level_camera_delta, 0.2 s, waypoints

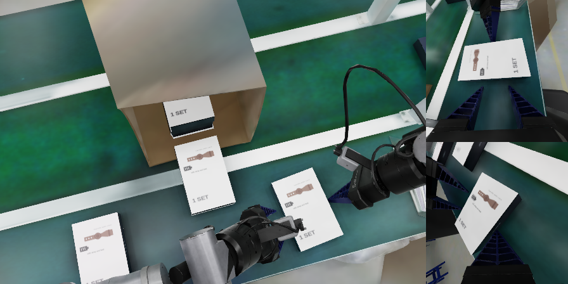R 288 959 155, -62 77 -16, 39 48 78, 0. L 154 950 94, 63 70 34, 35 14 -93, 59. Camera 984, 0 95 30, 100 0 0

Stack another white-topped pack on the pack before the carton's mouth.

R496501498500500500500 L514508502500500499501
